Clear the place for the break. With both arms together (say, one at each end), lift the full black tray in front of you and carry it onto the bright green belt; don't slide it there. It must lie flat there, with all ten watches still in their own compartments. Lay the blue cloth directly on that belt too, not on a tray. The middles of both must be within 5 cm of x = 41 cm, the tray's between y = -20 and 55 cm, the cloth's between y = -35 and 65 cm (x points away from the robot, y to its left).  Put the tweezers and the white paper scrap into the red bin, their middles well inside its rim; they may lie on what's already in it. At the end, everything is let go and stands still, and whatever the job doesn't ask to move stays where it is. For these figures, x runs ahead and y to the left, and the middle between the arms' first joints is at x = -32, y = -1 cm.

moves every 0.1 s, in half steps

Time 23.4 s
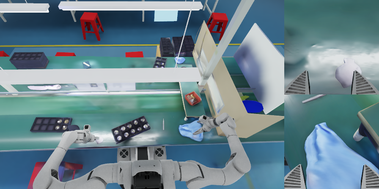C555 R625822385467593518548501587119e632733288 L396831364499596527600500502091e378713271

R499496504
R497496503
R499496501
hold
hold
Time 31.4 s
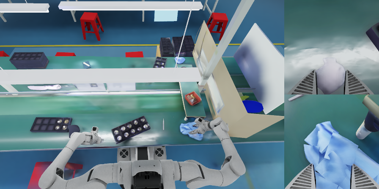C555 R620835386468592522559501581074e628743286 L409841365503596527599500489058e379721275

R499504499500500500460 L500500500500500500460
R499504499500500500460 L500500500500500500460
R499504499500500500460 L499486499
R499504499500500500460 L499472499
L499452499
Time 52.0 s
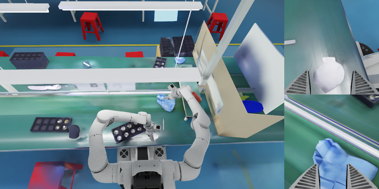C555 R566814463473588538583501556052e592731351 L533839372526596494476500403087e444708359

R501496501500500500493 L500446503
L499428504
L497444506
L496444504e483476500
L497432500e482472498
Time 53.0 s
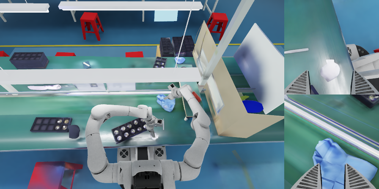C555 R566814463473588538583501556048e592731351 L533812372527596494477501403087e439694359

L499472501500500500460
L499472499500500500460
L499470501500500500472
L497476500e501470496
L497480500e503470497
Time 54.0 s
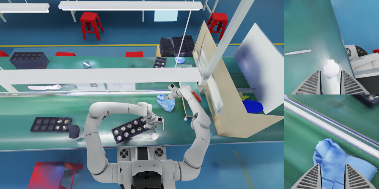C555 R566814463473588538583501556048e592731351 L533804372527596494476501403041e439687358

L499490499
L499492499e503484497
L500496497e504484499
L501496504
L503496503
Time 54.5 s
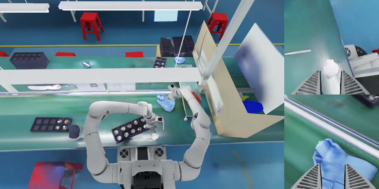C555 R566814463473588538583501556048e592731351 L533803372526596494476500403041e439684358

L501498501
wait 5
L490508501501500501500e500500500
L465526507507504510500e500498500
L431548515515512518500e503496500
L395566525521518527500e503494500
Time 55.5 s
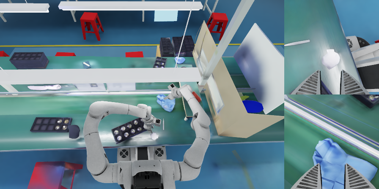C555 R566814463473588538583501556048e592731351 L523810374517598500471505404041e440684358

L368572529527524533500e503492500
L348568532528528537500e501490499
L339558530529534538500e500490497
L337546529528538537500e497490497
L341532519524540536500e493488496
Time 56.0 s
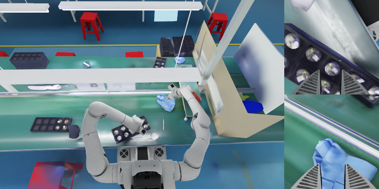C555 R566814463473588538583501556048e592731351 L483827381488597523442512420041e440682357

L351518509520540531500e492486494
L367508493515538527500e489486494
L386498484513536521500e486486494
L404494471508534517500e484488493
L422490464504530513500e484486493
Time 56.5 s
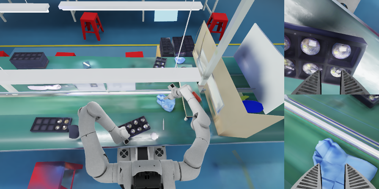C555 R566814463473588538583501556048e592731351 L450830377478590539417504444041e437680356

L441488460500524508500e484486493
L458486463500518506500e486488494
L473488470500514503500e489492494
L487492482500508500500e493494496
L499494496e496496499
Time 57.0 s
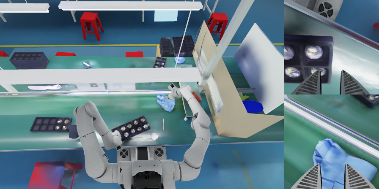C555 R566814463473588538583501556048e592731351 L441828369479589541411500455041e435679355

L504496501
hold
hold
hold
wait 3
R497498503503500500500e506502497
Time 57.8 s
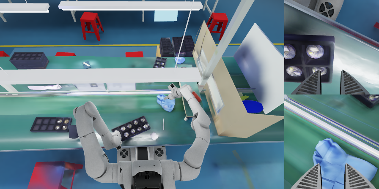C555 R566814463474588539583500556048e592731351 L442827369480589541411501455041e434678355

R487492510506498500500e507500496
R473486518510494499500e510498496
R456478527516490499500e514494494
R439464535521490502500e521490493
R429460533523490503500e526488492
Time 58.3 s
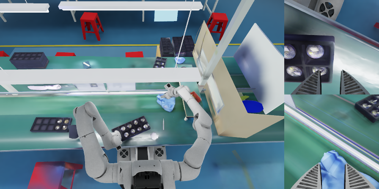C555 R556810468472584546579493560048e595730350 L442827369480589541411501455041e434678355

R419458529524490504500e527486490
R412458519524492507500e531484489
R412464505521498510500e535482485
R419472487517504514500e537482483
R431480473513508516500e540482480
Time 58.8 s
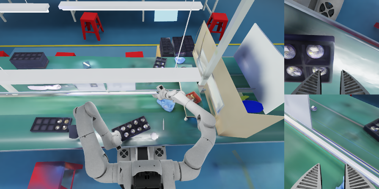C555 R535805467465574558579490560048e603726346 L442827369480589541411501455041e434678355

R449494457507516516500e538480479
R469508443498524516500e537480478
R493522431491528514500e537480475
R519538417486534511500e536480473
R539552403482540507500e536480473
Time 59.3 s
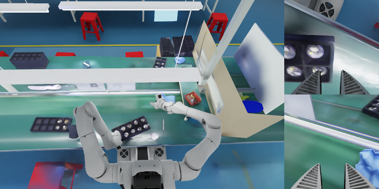C555 R533815446473576559592503539048e612722340 L442827369480589541411501455041e434678355

R554556390477542503500e533482473
R564558380473540498500e530484473
R570558375472538497500e527486473
R570552375472536494500e523488475
R566542382475532491500e519488479
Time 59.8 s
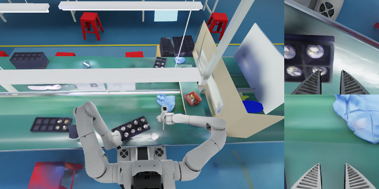C555 R550832413494590544600504506048e619718334 L442827369480589541411501455041e434678355

R553532397479526493500e514490483
R539520422483520494500e511494486
R524508456492512497500e506496492
R510502485497506500500e504498496
hold
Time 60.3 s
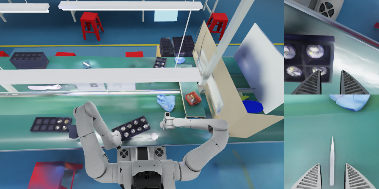C555 R557836398502594534600500494048e621717331 L442827369480589541411501455041e434678355

R501496504
hold
hold
hold
hold
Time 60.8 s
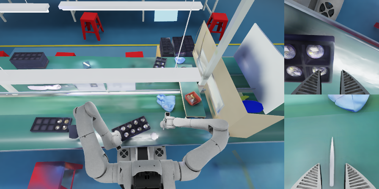C555 R557836399502594534600500493048e621717331 L442827369480589541411501455041e434678355

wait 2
R499502504500500500491
R499504507500500500491
R499506507
R496508504500500500491e490484518
R496510504500500500491e487482521
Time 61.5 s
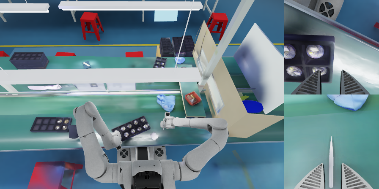C555 R557837399502594534600500493032e620716333 L442827369480589541411501455041e434678355

R496498516
R499502510
R500510500
R500514500e490488515
R500516497e487486518
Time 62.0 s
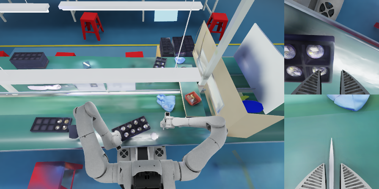C555 R557839401502594534600500492029e619714335 L442827369480589541411501455041e434678355

R496504510
R497506506
R500510500
R501510496e490488513
R500510494e490486515
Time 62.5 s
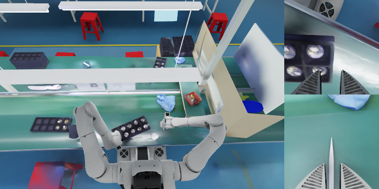C555 R557841401502594534600500492029e617712337 L442827369480589541411501455041e434678355

R496498507
R497500503
R500504497
R500506497
R500506497e490486513
R501504499e489484514
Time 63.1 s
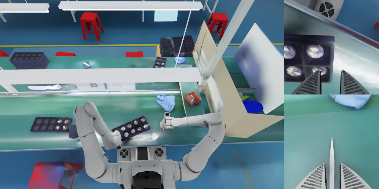C555 R557841401502594534600500493029e616710339 L442827369480589541411501455041e434678355

R497496508
R499500504
hold
R500504500
R500504500e490488513
R499504499e489486514
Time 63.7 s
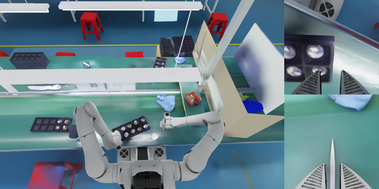C555 R557841402502594535600500493029e615708340 L442827369480589541411501455041e434678355

R500500500
hold
R500498500
R501496499
hold
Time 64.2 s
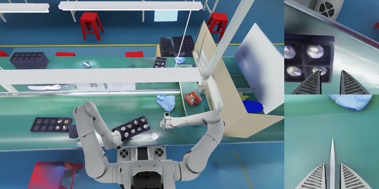C555 R557841401502594535600500493029e615707341 L442827369480589541411501455041e434678355

hold
hold
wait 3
R500500500500500500470
R500502500500500500470
R500502500500500500490
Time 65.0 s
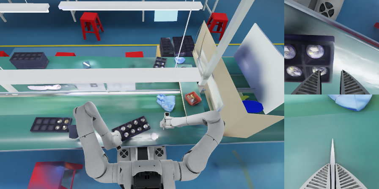C555 R557841401502594535600500493008e615706341 L442827369480589541411501455041e434678355

R500502500500500500493
R500502500500500500493
R500502500500500500493
R500488500
R499472499
R500440500
R500418500e510440490
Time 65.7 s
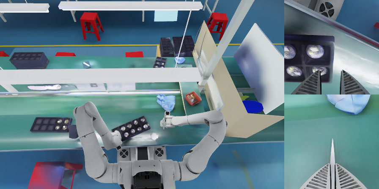C555 R557834400502594534600500492008e616702339 L442827369480589541411501455041e434678355

R500406506e510430487
R497398511
R499400510
R500402506
R500402506e504432479
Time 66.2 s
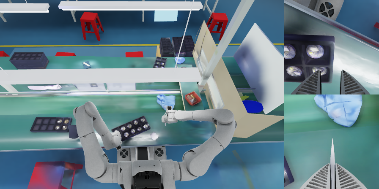C555 R558812400502594534600500492008e619689335 L442827369480589541411501455041e434678355

R497400506e500426480
R496396513
R497398508
R499438504
R497474506e496478496
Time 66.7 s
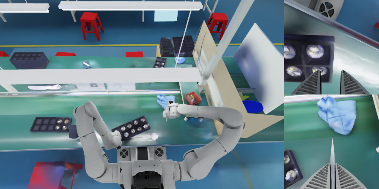C555 R557793401502594535600501492008e620677330 L442827369480589541411501455041e434678355

R500496500e493486501
R499496501
R500496503
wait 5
R501500507e499500501
R510500524501502501493e499502504
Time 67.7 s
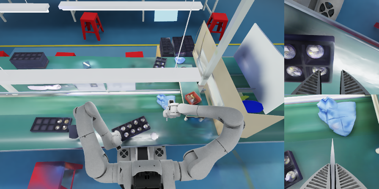C555 R558792403502594535600501492008e620675330 L442827369480589541411501455041e434678355

R518500547504502501493e497504506
R532502567504502501493e497510508
R549502584506502500493e499512510
R563500595506502500493e497514511
R577500598506504500493e497516511
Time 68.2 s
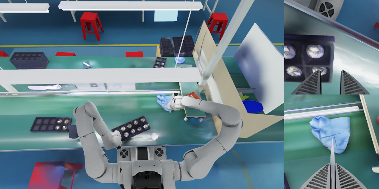C555 R569791424502591540599503490008e619677332 L442827369480589541411501455041e434678355

R593498597506504500493e497518511
R605498590504506499493e497518511
R618496580503508497493e497520511
R623496567503508497493e497520511
R624496552500508497493e499520510
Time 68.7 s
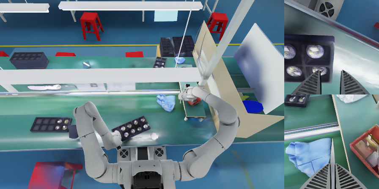C555 R597788445505589545599502484008e618682334 L442827369480589541411501455041e434678355

R623494536497508497493e497518511
R614496522497510497493e497518508
R600496511497510497493e499516507
R581496505499508499493e499512504
R559498500e499510504
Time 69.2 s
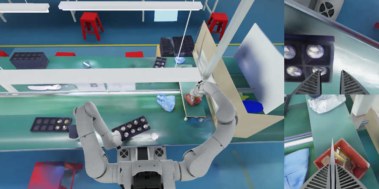C555 R621785451510589544597501476008e618685336 L442827369480589541411501455041e434678355

R538502496499502499493e500508503
R518508493e499506504
R504508493
R500506494
R501506496
R503506497
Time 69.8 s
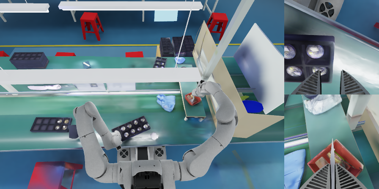C555 R624785451510589544597501476008e618685336 L442827369480589541411501455041e434678355

R501506496
R501506496
R500504497
hold
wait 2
R507518499
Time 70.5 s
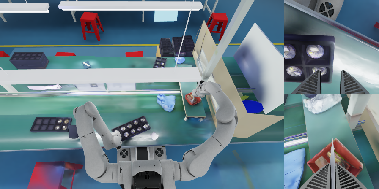C555 R625786450510590543597500476008e618686336 L442827369480589541411501455041e434678355

R510538499
R511544500
R510542501
R507536501
R504530501
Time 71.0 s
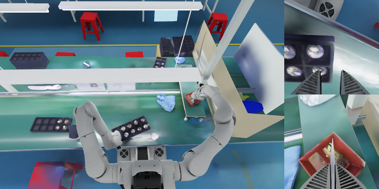C555 R627796449510590543597500476008e618690337 L442827369480589541411501455041e434678355

R501524504
R501524504
R501512504500500500519
R500502506500500500519
R497498506500500500516
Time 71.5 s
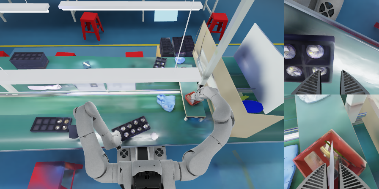C555 R628799449511590542597500476024e618692338 L442827369480589541411501455041e434678355

R494500503
R494498503
R494498503
R494498503
R496472501
R497446500
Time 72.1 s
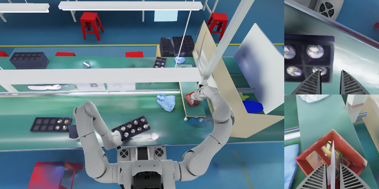C555 R627797449510590542597500476025e618690337 L442827369480589541411501455041e434678355

R480422489503500500533
R463416471503502500533
R454416464501500501540
R455418469503500500534
R475450483503500500522
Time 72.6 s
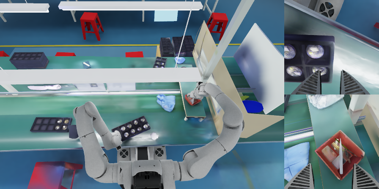C555 R617780442510590542597500476085e622682330 L442827369480589541411501455041e434678355

R493478499503500500507
R504494501
R506496500
R506496503
R506498503
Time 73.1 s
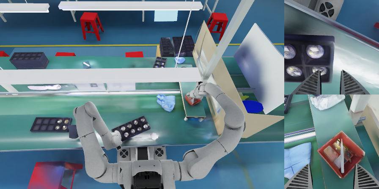C555 R617778442510590542597500476088e622681329 L442827369480589541411501455041e434678355

R504498501
hold
hold
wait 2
R493510499499496499500e499500504
R470536490494484491500e494502511
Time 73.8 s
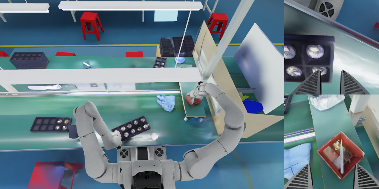C555 R616779442511590543598498478088e622681329 L442827369480589541411501455041e434678355

R437572478492468483500e487504521
R397608461487450479500e483508528
R363634438485436479500e479514535
R332650407483426483500e476518538
R306658371482418490500e471522539
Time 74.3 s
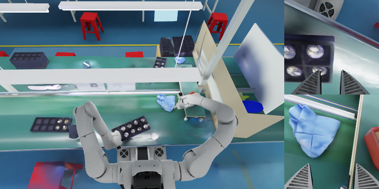C555 R586807428506592539594481530088e617683336 L442827369480589541411501455041e434678355

R292650335480414497500e470524541
R289634301479416504500e469526539
R305610282477422511500e470528535
R336580285477434514500e474526528
R380550318480450514500e480522522
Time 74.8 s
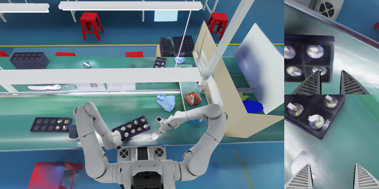C555 R540833382480596519556495583088e611689344 L442827369480589541411501455041e434678355

R427528381486470508500e487516513
R469512446493488504500e493508507
R492506483
R499504493
R499502496
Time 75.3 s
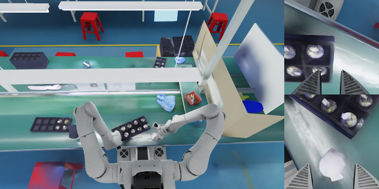C555 R534835372475596513548500588088e610690345 L442827369480589541411501455041e434678355

R499502496
R499502496
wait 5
R500504503
R500508503
R499508504
R499508504
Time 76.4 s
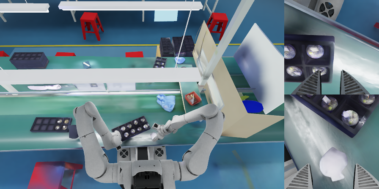C555 R534837372476596513548501588088e609691346 L442827369480589541411501455041e434678355

R497508506
R496506504
R496506504
R496508504e503518500
R496508504e503518500
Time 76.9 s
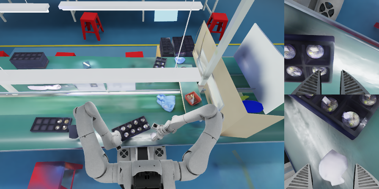C555 R533839372475596513547501588088e609693346 L442827369480589541411501455041e434678355

R503512500
R503510503
R503508503
R500506503
R500504503
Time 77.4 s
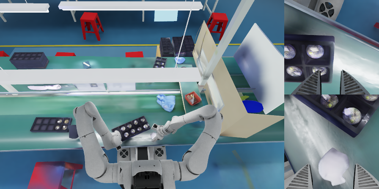C555 R534841372475596512548501588088e609695347 L442827369480589541411501455041e434678355

R499502504
R499502504
R499502504
R499500504
R497500506
R499500507
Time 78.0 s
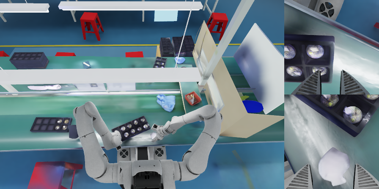C555 R534842372475596512548501588088e609696347 L442827369480589541411501455041e434678355

R500500506
R500502503
hold
R500502500
R499502501
R500500500
hold
R500498500
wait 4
R500498500500500500460
R501498501500500500460
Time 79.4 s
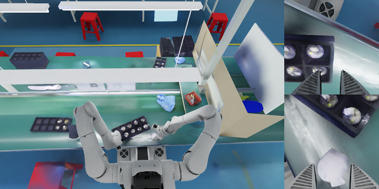C555 R533842372475596513548500588065e609696347 L442827369480589541411501455041e434678355

R500500500
R500500500500500500516
R500500500500500500516
R500500497500500500511
hold
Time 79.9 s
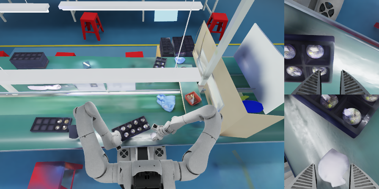C555 R533841372475596513548500588071e609696347 L442827369480589541411501455041e434678355

hold
hold
hold
R500500500500500500460
R500500500500500500460
R500500500500500500460
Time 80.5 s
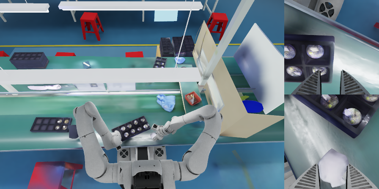C555 R533841372475596513548500588057e609696347 L442827369480589541411501455041e434678355

R500500500500500500460
R500500500500500500460
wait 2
R500486500
R500472500
R503436500
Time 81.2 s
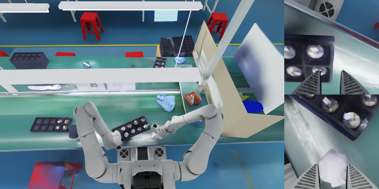C555 R532837372475596513548500588057e609693346 L442827369480589541411501455041e434678355

R506406500
R503390506
R504388507
R504430507
R504472507
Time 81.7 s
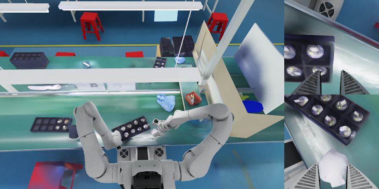C555 R533817373475596514548500588057e613679340 L442827369480589541411501455041e434678355

R503496500
R503500497
R504500496
R504500496
hold
hold
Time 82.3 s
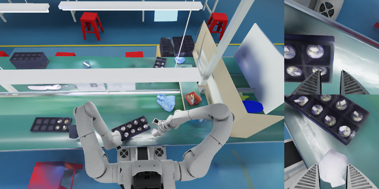C555 R533816372475596513548500588056e613679339 L442827369480589541411501455041e434678355

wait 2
R503498514500504500490e500500500
R514494557506518500490e501504499
R532486618513534501490e506510497
R555476667518550502490e510514496
R584462699523564503490e510518496
